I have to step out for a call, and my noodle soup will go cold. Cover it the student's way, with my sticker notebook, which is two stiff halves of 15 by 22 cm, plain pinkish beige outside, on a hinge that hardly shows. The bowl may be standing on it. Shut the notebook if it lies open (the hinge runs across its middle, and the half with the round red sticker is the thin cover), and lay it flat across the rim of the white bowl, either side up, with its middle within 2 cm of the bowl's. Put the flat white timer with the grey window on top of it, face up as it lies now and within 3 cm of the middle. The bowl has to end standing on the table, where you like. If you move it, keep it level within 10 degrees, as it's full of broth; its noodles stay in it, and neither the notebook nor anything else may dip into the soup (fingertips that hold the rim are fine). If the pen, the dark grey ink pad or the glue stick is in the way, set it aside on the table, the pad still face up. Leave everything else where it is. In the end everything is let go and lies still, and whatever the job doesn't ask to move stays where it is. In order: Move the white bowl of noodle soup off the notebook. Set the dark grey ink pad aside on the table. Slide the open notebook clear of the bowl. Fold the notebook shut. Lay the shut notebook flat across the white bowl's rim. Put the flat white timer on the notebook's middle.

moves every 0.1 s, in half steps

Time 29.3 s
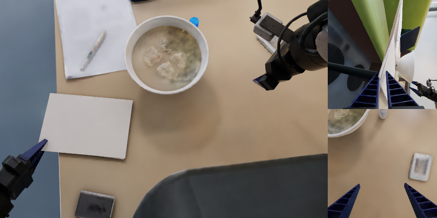C575 R561693327471594520563503578092e610627260 L427720288543533584515406529015e414643198

R536508562500516498500 L503502462500478500490
R521506537500510498500 L502502476498486500490
R523508537498508498500 L500502474498486498490
R529512550498510496500 L500502468500480500490
R536512562500514496500 L503502460500476500490
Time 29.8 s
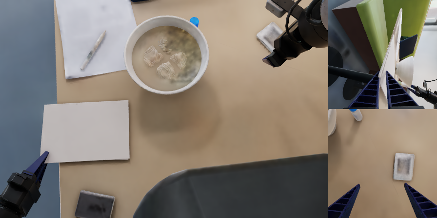C575 R569695340476594522571502570092e606625267 L428720280530532590510405531014e419642184

R521508537500510498500 L500502476498484500490
R520518533498508498500 L498502474498486500490
R523532545498508498500 L498502468498480500490
R529536550500510498500 L499502462498478498490
R520522529500506498500 L496502474498486498490
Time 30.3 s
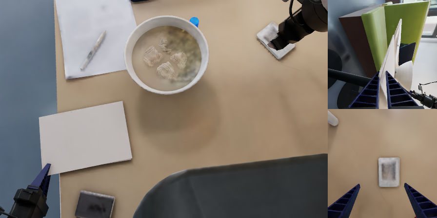C575 R576701352479595524577500564092e596623275 L430720272515533593505405532014e429642173

R511526517 L493504488498492500527
R505534518 L494504498498496500527
R507536512 L496496502502498500520
R507528510 L498492506
R505522510 L499490508
